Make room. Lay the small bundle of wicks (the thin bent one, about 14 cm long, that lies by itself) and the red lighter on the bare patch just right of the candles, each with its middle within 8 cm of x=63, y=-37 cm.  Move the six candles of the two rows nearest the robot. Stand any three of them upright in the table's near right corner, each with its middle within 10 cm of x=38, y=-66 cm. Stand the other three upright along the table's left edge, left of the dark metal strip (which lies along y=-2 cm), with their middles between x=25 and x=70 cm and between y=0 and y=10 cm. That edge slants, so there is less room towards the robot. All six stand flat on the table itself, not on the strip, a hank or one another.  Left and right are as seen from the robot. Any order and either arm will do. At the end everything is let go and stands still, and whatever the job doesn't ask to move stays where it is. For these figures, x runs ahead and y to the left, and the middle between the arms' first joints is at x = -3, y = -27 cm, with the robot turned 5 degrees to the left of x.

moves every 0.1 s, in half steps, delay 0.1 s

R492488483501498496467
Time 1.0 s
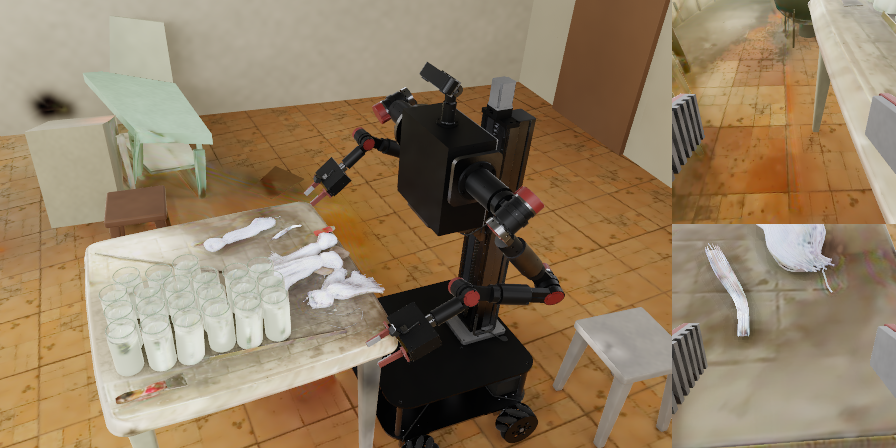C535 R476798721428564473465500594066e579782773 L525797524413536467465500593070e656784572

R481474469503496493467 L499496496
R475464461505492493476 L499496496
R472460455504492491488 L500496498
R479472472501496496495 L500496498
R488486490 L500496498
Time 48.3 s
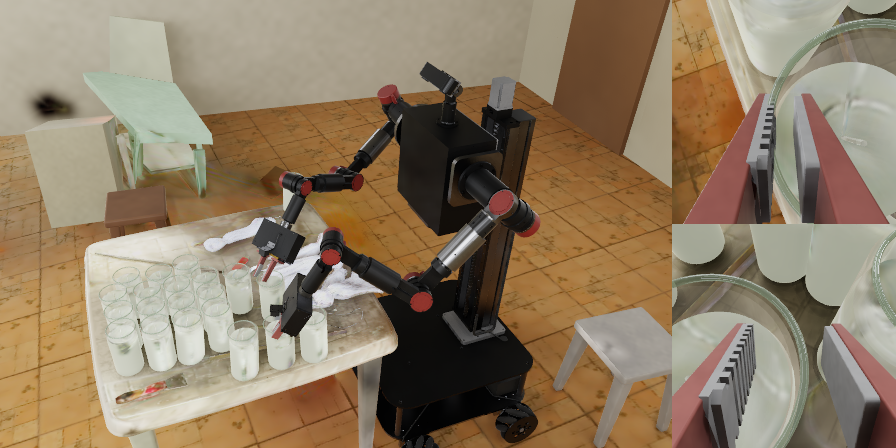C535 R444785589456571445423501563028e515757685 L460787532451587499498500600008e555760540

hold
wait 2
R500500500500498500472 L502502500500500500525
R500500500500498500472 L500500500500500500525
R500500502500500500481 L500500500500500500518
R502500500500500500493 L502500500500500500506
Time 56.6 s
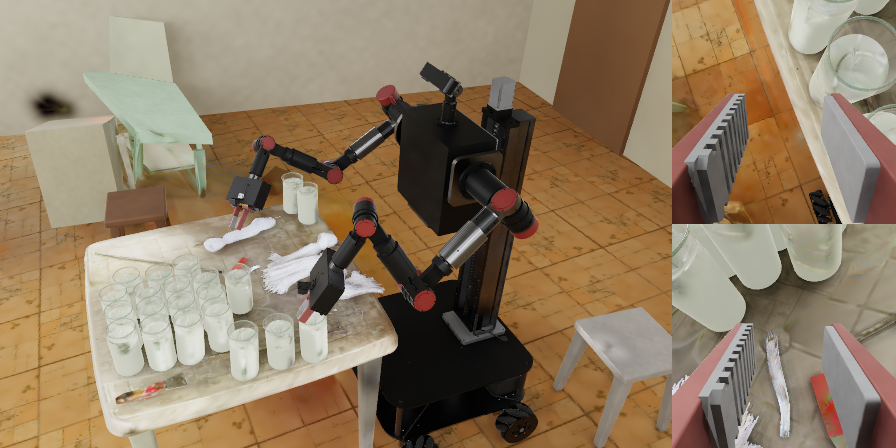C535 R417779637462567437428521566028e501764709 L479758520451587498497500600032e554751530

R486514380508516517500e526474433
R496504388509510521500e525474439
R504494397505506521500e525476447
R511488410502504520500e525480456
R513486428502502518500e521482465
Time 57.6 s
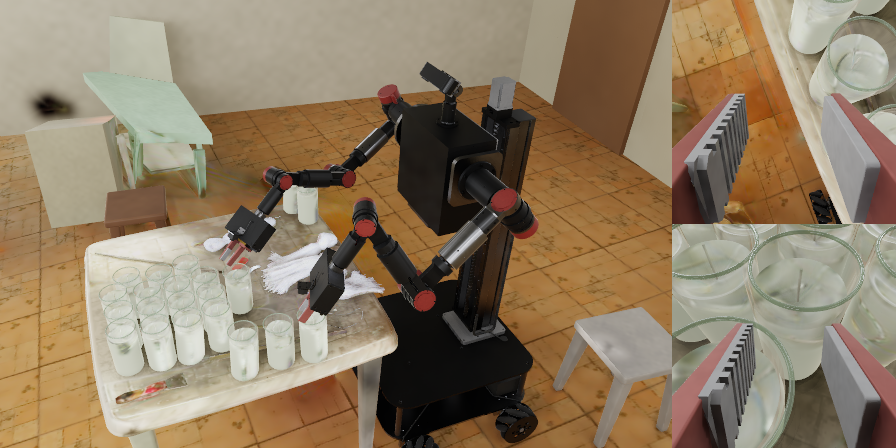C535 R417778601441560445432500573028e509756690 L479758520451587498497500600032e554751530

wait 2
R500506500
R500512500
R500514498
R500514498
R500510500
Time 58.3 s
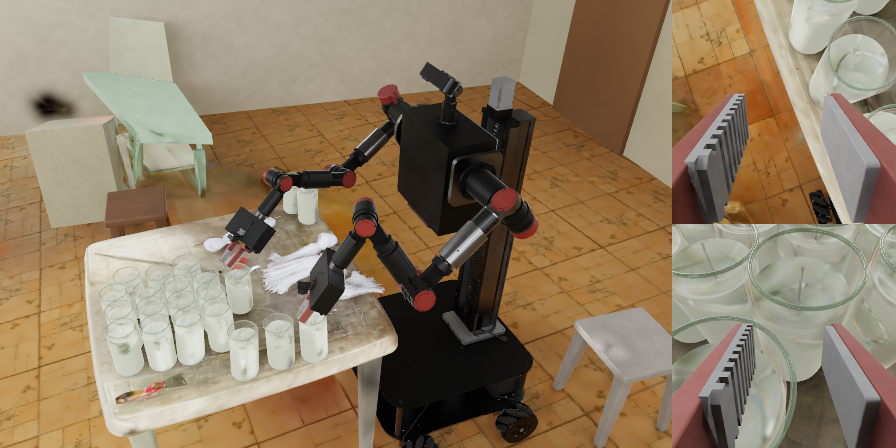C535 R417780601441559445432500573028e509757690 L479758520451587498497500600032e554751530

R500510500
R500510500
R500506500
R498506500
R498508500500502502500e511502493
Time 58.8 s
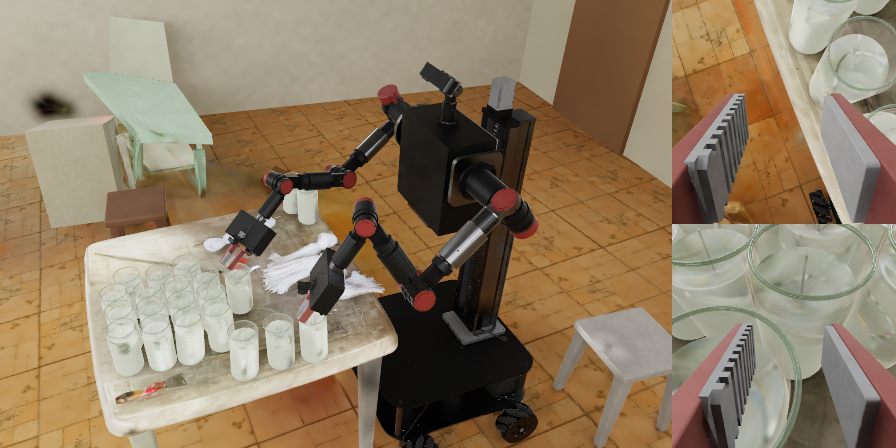C535 R417782600441559445432500573028e510757690 L479758520451587498497500600032e554751530

R500508500e513502493
R503508497
R500506498
R500506500
R500508500
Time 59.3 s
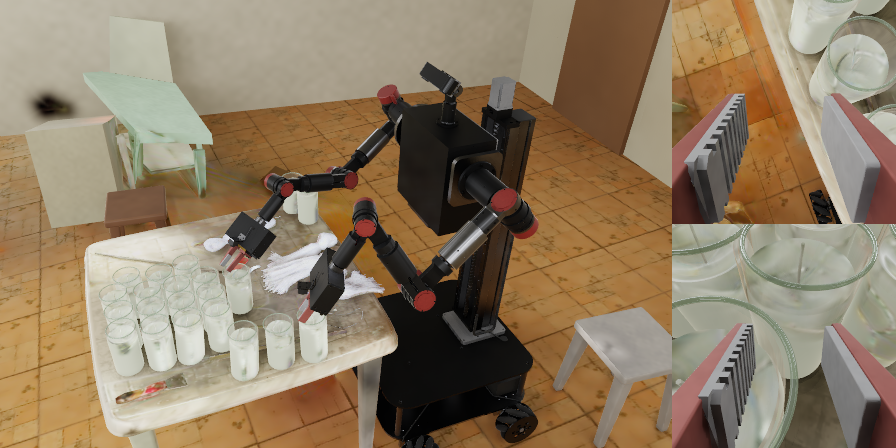C535 R417784601440559446433499574028e511758689 L479758520451587498497500600032e554751530

R500508500
R500508498
R500506498
hold
hold
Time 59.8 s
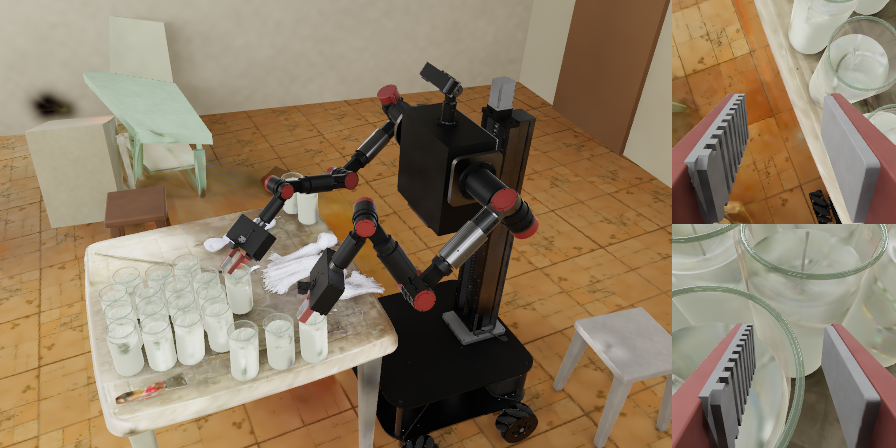C535 R417785600440559446433499574028e511758689 L479758520451587498497500600032e554751530

hold
hold
R500500500498500500472
R500500500498500500472
R500500502500500500481
R500498500500500500491
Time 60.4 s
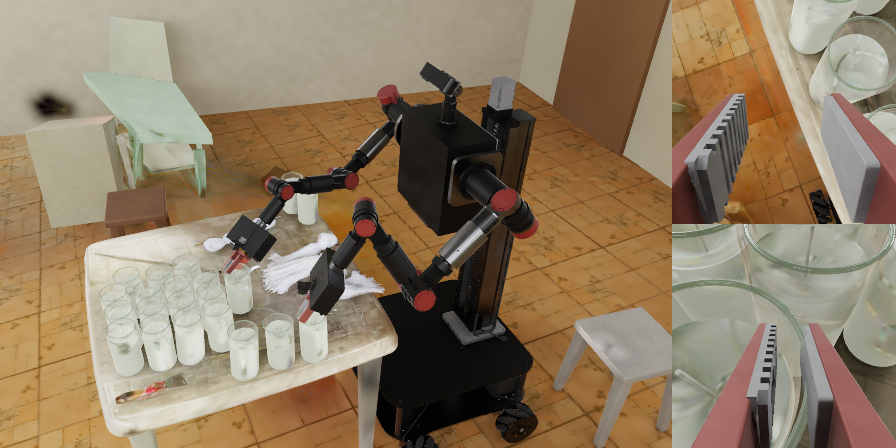C535 R417786600440559445432500574010e511758689 L479758520451587498497500600032e554751530

R501478504500500500491
R502456510500500500491
R507432521
R507406529
R514412552498496500491
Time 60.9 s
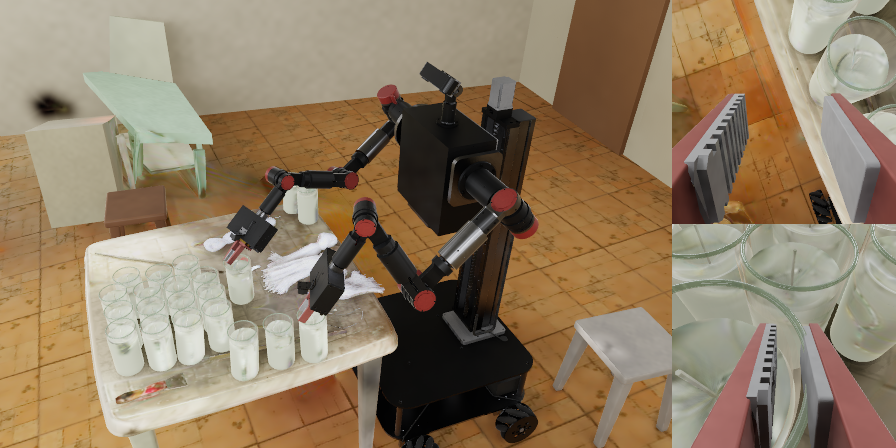C535 R419775605441561447432498574010e511758690 L479758520451587498497500600032e554751530

R520424573498492500491
R523434583498492498491
R523436585498494498491e498510511
R520446569498494500491e497504507
R515456556
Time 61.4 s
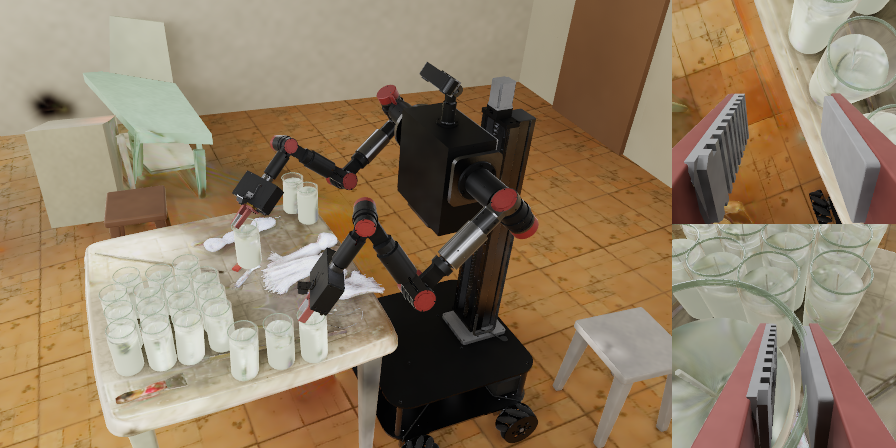C535 R424757625445560442427499568010e510760692 L479758520451587498497500600032e554751530

R507476529
R502492508
R500498500
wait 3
R500506510500498498491e497504507
R501528543498494492491e498516519
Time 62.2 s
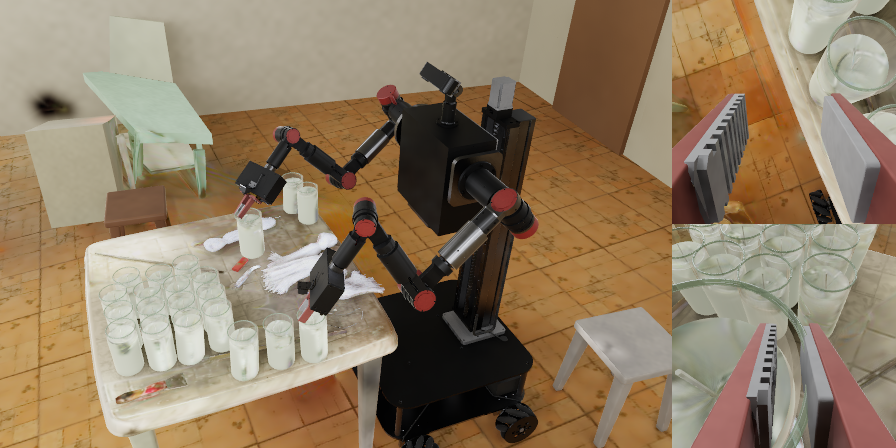C535 R426754628446560441426500567010e510762695 L479758520451587498497500600032e554751530

R505556585497490486491e500534537
R512576620494488483491e503548552
R523582651493486485491e509556568
R536580672494484491491e514562581
R550570679496484499491e521560585
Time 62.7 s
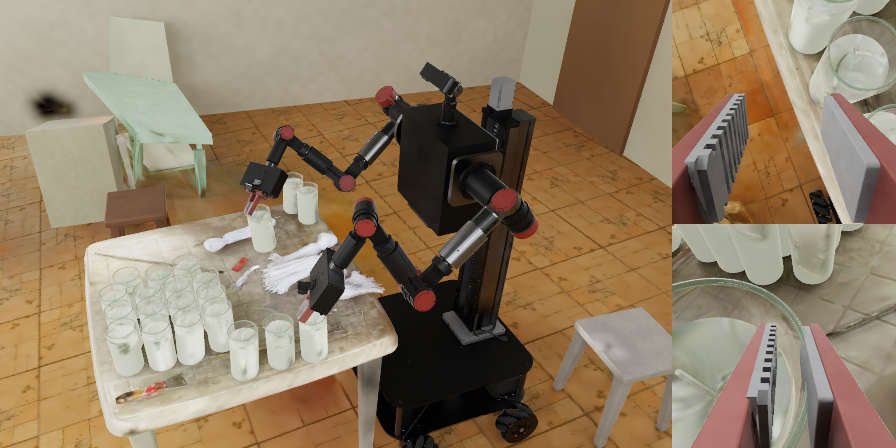C535 R431772662462562432418512556010e512773708 L479758520451587498497500600032e554751530

R561556683497486507491e528556588
R569544663503486512491e529546584
R567530643505488513491e529538575
R556520606507492513491e523526558
R536510562506494507491e516514535
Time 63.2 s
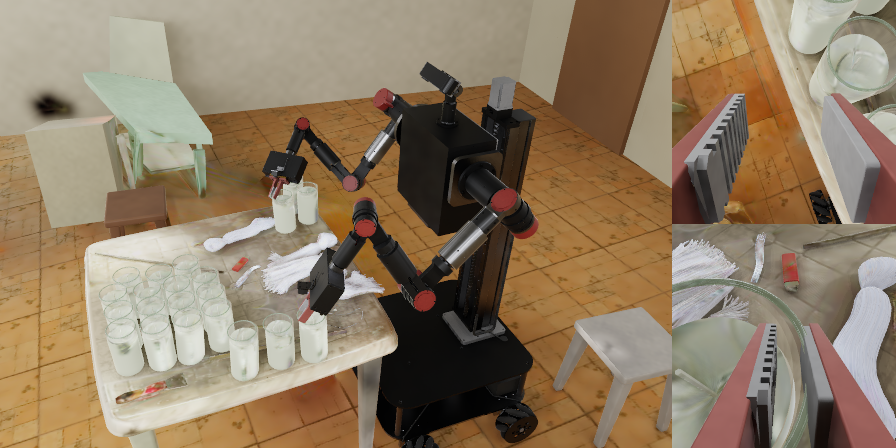C535 R447782702464560428411502546010e517783727 L479758520451587498497500600032e554751530

R513504524e505504513
R503500503
hold
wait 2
R500504502
R500506500
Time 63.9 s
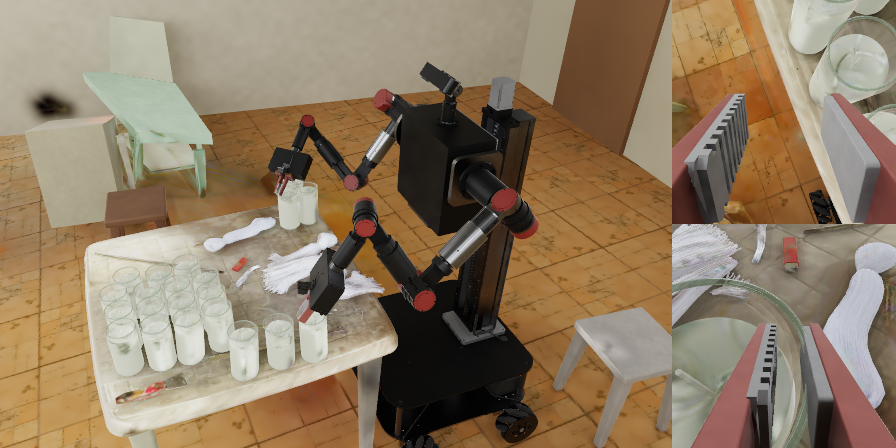C535 R449783705465560429411501545010e519785730 L479758520451587498497500600032e554751530

R500508500
R500508500498502502491
R502508500
R502508500
R500508500
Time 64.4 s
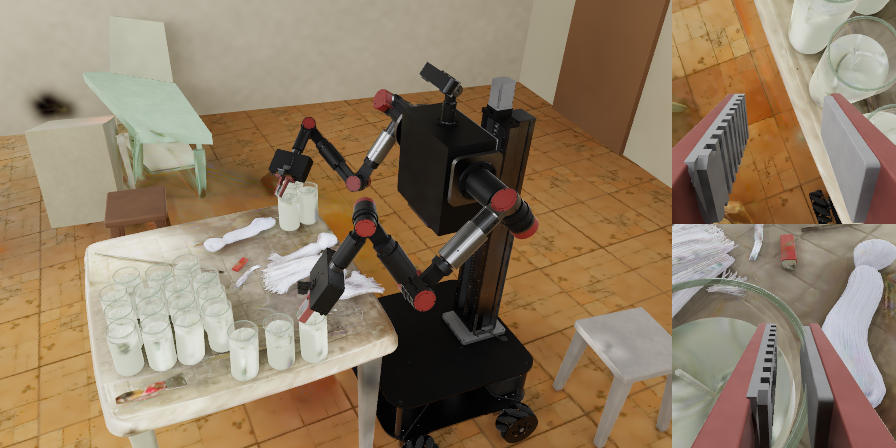C535 R449784705463560429411500546010e521786730 L479758520451587498497500600032e554751530

R500506500
R500506500
R500508500
R502508500
R502504500
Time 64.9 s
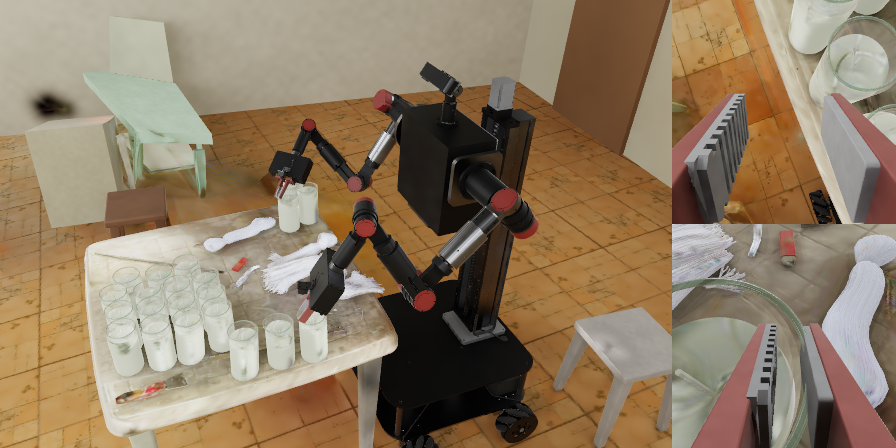C535 R449786705463560429411500546010e522786730 L479758520451587498497500600032e554751530

hold
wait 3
R500504500
R500506500
R500508500
R500508500
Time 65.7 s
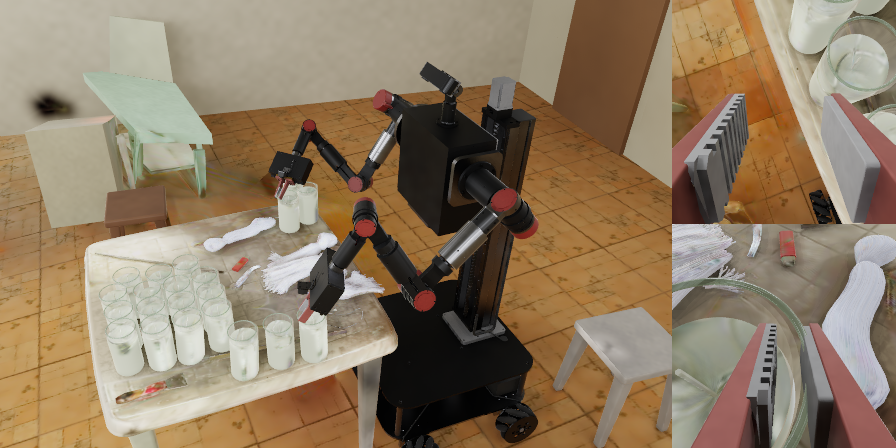C535 R449786705462559428411500546010e522786730 L479758520451587498497500600032e554751530

R500508500
R500500500
R500500500
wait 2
R500502500500500500523
R500502500500500500523
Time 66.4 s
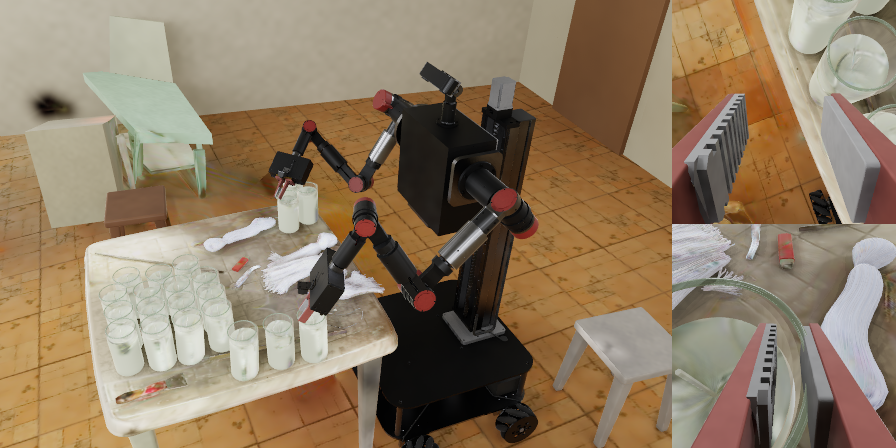C535 R448786705462558428411499546021e521786730 L479758520451587498497500600032e554751530

R502478502500500500517
R502456502500500500505
R520436518
R541424536
R542436540
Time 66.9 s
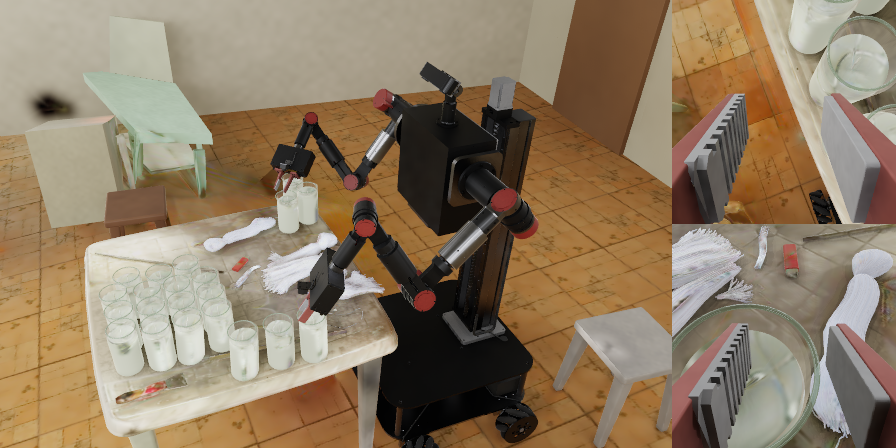C535 R453775708463559428411501546032e517784731 L479758520451587498497500600032e554751530

R538450534
R520474518
R503492505
hold
hold
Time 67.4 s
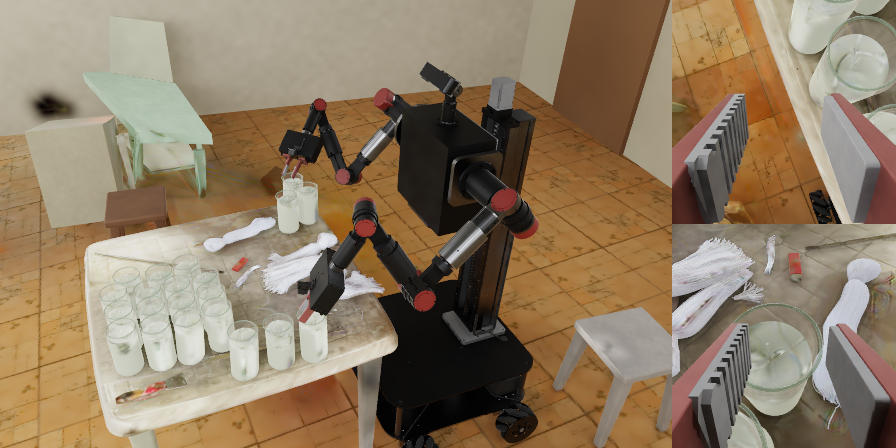C535 R458768713462558428411499546032e511781735 L479758520451587498497500600032e554751530

hold
hold
hold
hold
hold
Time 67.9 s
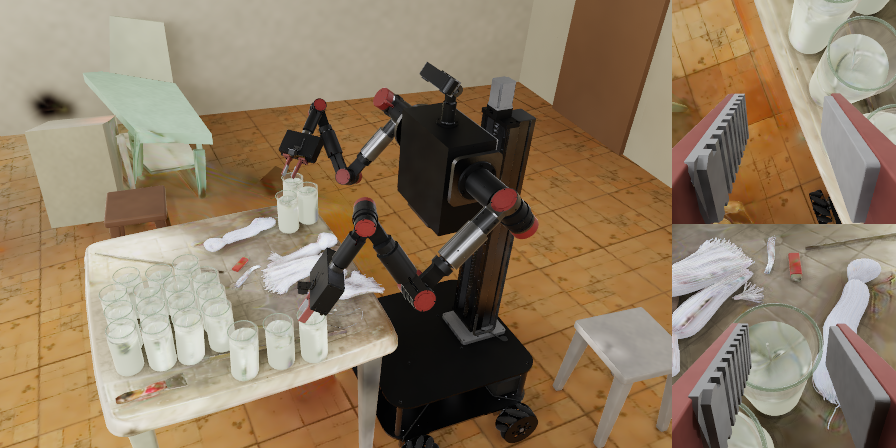C535 R458768713462558428411499546032e511781735 L479758520451587498497500600032e554751530

hold
hold
hold
hold
hold
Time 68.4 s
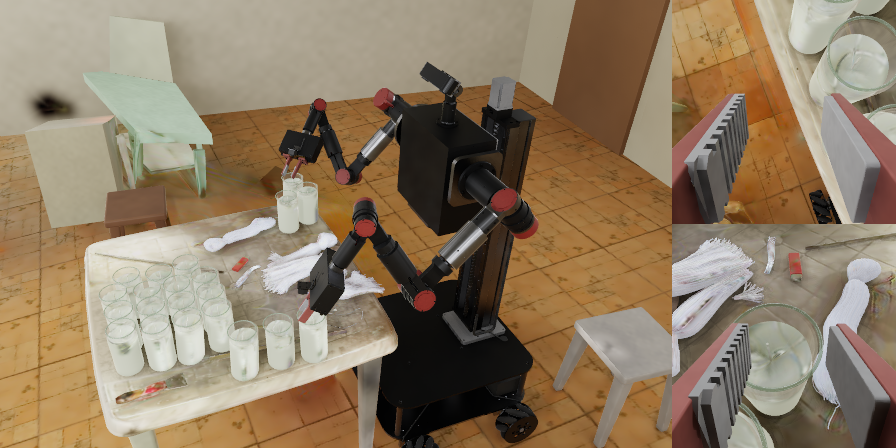C535 R458768713462558428411499546032e511781735 L479758520451587498497500600032e554751530

done
